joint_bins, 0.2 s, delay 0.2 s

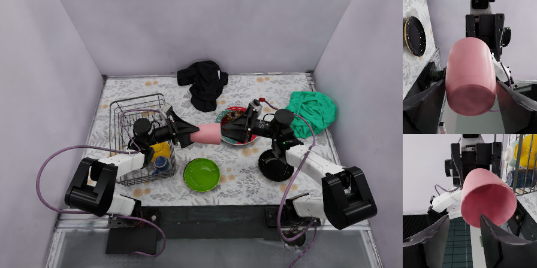R joints 19 73 34 38 -54 89, 248 -50 265, 29 96 -3, -1 -3 -100, 42. L joints -18 80 28 53 54 -90, 255 56 230, 31 -95 1, -1 0 100, 67. Camera -181 17 960, 51 2 -86, 0 -100 -3

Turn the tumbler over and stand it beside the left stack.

133 130 130 128 132 127 120 128 128 128 127 128 128 73
